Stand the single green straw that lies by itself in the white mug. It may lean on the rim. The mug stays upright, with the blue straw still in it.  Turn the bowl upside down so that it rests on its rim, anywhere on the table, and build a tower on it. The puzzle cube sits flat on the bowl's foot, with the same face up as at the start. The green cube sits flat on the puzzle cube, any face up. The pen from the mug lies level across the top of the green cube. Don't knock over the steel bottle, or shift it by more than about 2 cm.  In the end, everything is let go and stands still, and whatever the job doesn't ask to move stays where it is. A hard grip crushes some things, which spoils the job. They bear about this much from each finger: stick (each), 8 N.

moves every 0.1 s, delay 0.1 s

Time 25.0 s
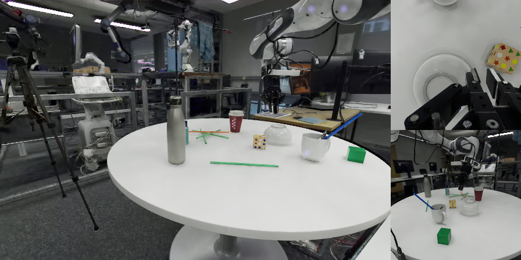C515 R600541474510594467405499469007e611449379

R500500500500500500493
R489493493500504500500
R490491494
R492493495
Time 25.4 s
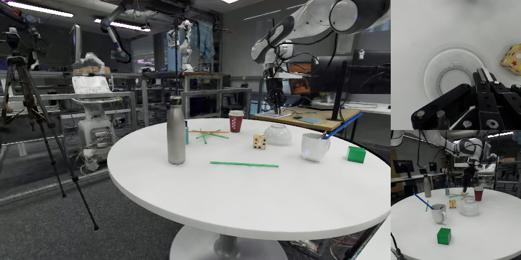C515 R602542475511594467405500468000e613453381

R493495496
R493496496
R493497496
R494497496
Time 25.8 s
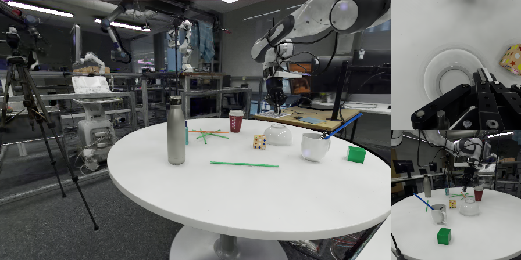C515 R601541475511594467405500469000e613452381

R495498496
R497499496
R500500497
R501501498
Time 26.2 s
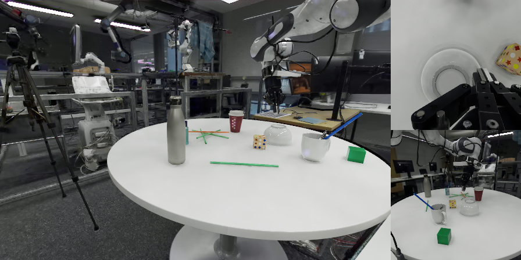C515 R599540474510594467405500469000e612452380

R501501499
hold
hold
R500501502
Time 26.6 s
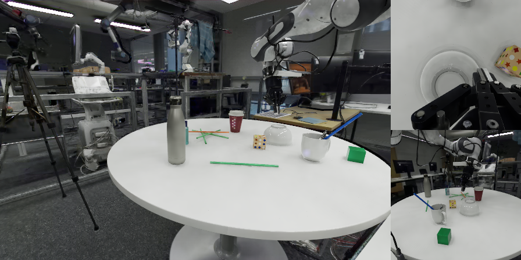C515 R600541474510594466405499469000e612451380

R500501502
R500501502
R494505498504504500540
R487508495507508500540
R475515486512517500540
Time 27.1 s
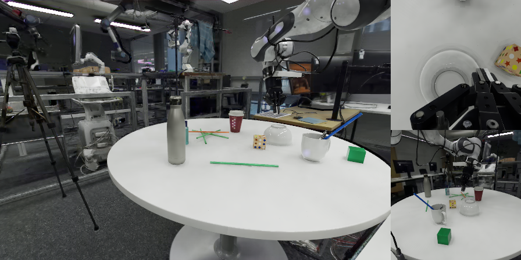C515 R599542474509595469404499472012e611449378

R465519477516524500540
R459522469518529500540
R458523462519531500540
R464520463517528501540
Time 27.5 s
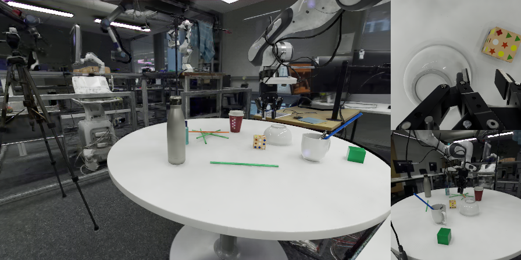C515 R586549470503599485400503498049e606441369

R472517467515525501538
R483511475512519501529
R490506484509514501519
R497501492506509501510
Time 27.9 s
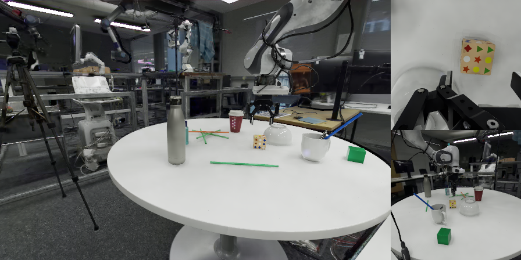C515 R577554461501600498402501520086e602434359

R500497498503505501500
R502496502502502500500
R501495504
R500496505
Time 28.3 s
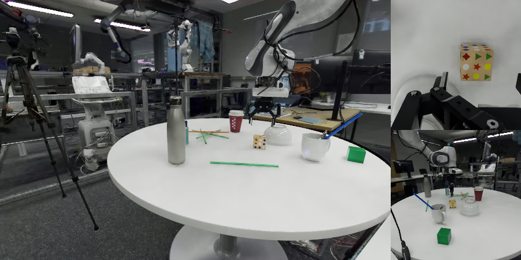C515 R578554460500600499403500524087e602432357

R499497504
R499498503
R499499502
hold
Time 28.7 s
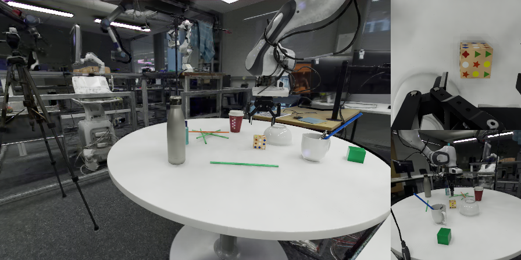C515 R578554460500600500403500524087e602432357

hold
hold
R501500501
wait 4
R501510501
R500520501
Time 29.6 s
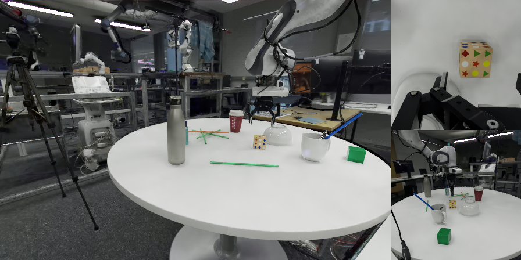C515 R577554460500600501403500524087e602432357

R500536501
R499549502
R498552502499499501500
R498549503
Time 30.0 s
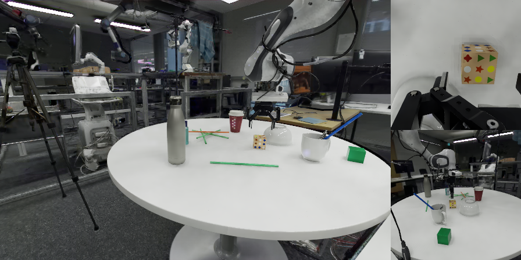C515 R578562460502600501403502524087e600436359

R498539505499499502484
R497530507500498503484
R496519508500498503487
R495512508499498504500
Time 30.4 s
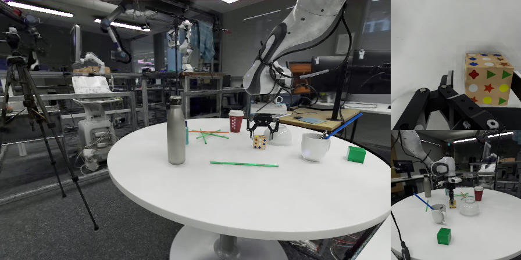C515 R579571459504600501403503524071e597440361

R495508507499498504500
R495506507499498504500
R495507506499498503500
R495507505499498503500
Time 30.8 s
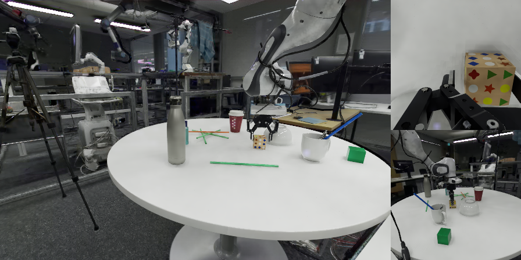C515 R579572460503600501403503524071e597441362

R497507504
R498506503
R499503502
hold
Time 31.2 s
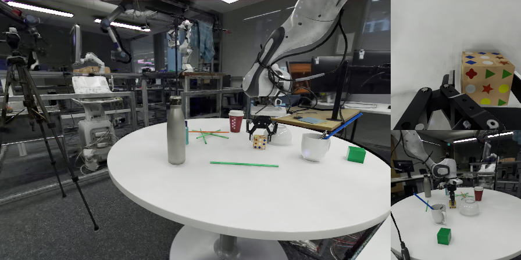C515 R578573461501600501403501522071e597442363

hold
R499498498
R500499498
R501499498
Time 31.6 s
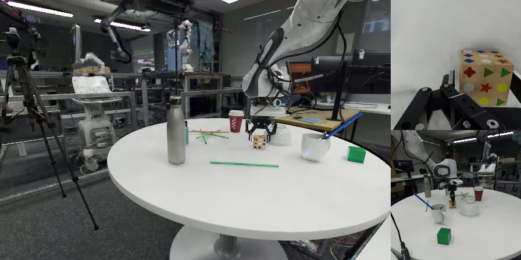C515 R577574461500600501402500522071e597443364

R501499498
R501499498
R501499498
R501499498
R501499498
R501499498499501500460
R501499498500501500460
R501499499500501500460
R501498499500501500460
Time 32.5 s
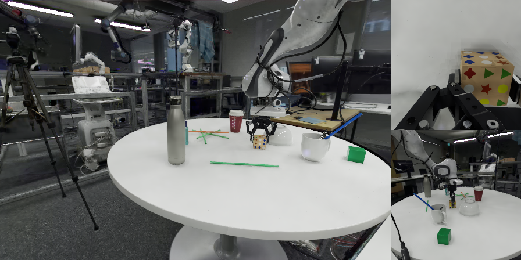C515 R577574461500600500402500522054e597443364

R501499499500501500460
R501499499500501500460
R501499499500501500460
hold
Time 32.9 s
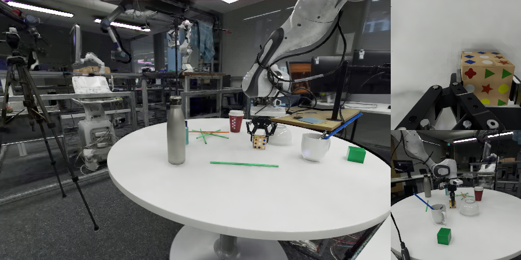C515 R578574461500600500403500523053e597442364

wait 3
R500498499
R500498499
R499487499
R499476500
R502455502501498500490
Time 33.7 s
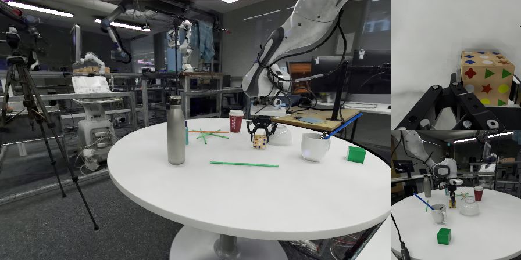C515 R577572461500600500403500523053e598441363

R504439503501497500490
R515428509501494499490
R524423513500492499490
R537437522500488499490
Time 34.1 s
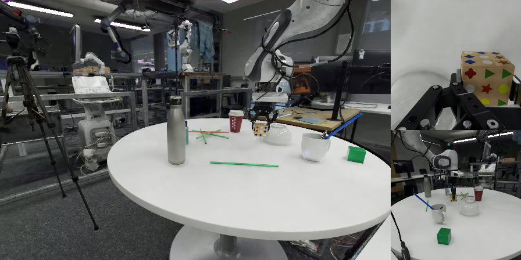C515 R580554464499600501402499521053e603434360

R545452530500484499490
R554476540500480499490
R561494548500478498490
R555511547500479498490
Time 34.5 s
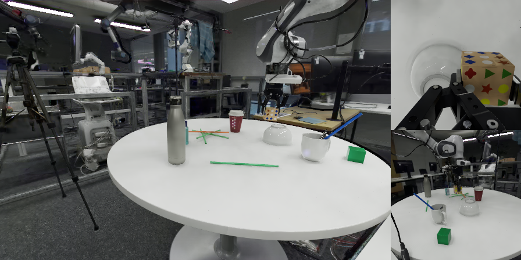C515 R595540472498600501400498507053e610430361

R546522545501480497490
R530526538501484497490
R517525531501487497490
R505519524501490498490
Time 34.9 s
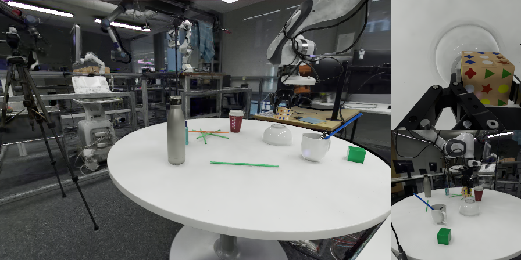C515 R609544480499600500400499493053e614433367

R498512519501493499490
R496507516501495499490
R496505514501496500490
R497505513501496500490
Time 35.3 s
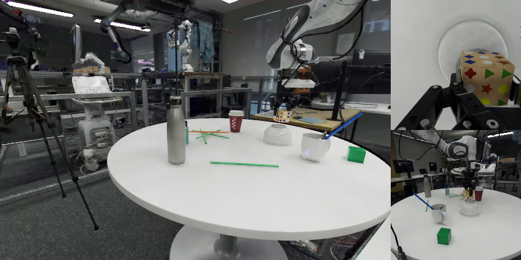C515 R609546481500600500400500491053e614436369

R498505512501496500490
R499506511500497500490
R500505508
R500503505
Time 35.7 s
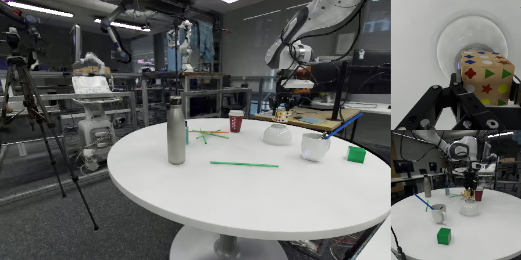C515 R608547484500600501401500488053e614437371

R500501502
hold
R499498498
R499498498
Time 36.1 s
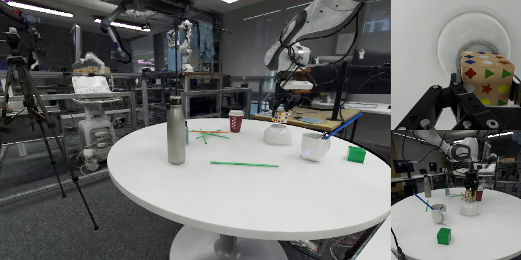C515 R608548485500600501401500487053e614439372

R500498498
R500498497
R500498498
R500498498
R500498498
R500498498
R500502496
R500506494
R500509494
R500511495
R499511497
R499511499
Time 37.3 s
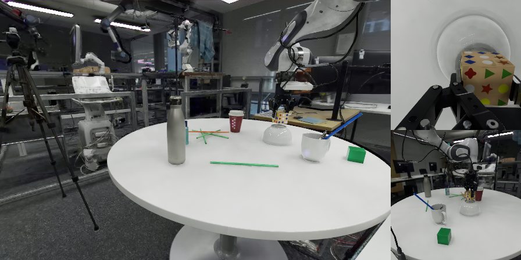C515 R608549484500600499401500487053e614439372

R500511500
R501512502
R501511503
R501509504
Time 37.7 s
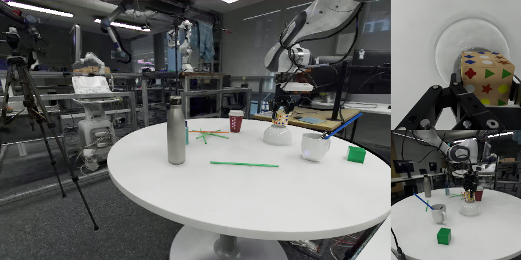C515 R608550483499600498401499488053e614439372

R501508505503500499490
R501508505503500499490
R501508505503500499490
R501508505503500499490
R501507504
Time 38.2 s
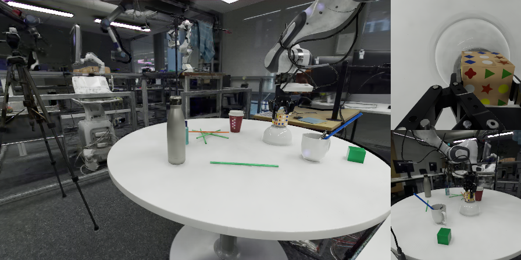C515 R608551483499600499401499488053e614439372

R501505503
R500502502
hold
hold
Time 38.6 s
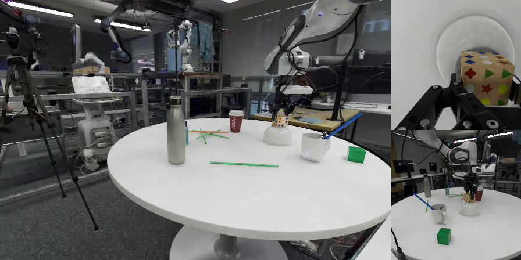C515 R608553484500600501401500488053e614440373

hold
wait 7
R501499500500500500534
R501499500500500500534
R501499500500500500534
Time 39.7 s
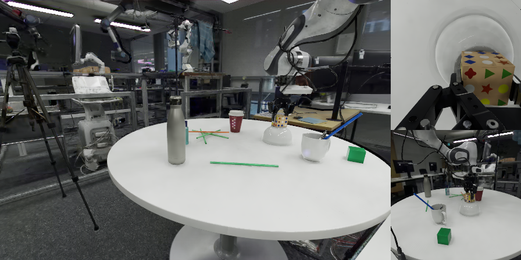C515 R608553484500600501401500487057e613440373

R501499500500500500527
R500500499500500500517
R500500499500499500508
hold
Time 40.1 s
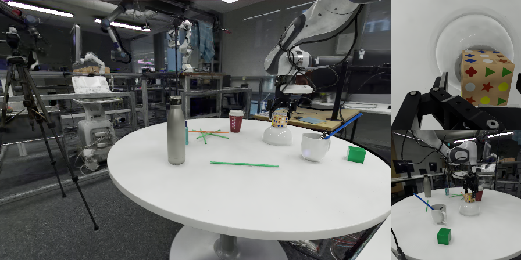C515 R608553484500600501401500488087e614439373

hold
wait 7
R500489499
R500478499
R502465496
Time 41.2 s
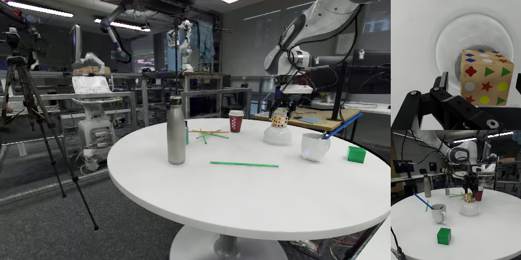C515 R608551484500600502401500487087e614438372

R504456493499499500500
R516464479498494499500
R526475467497490499500
R541488450497483498500
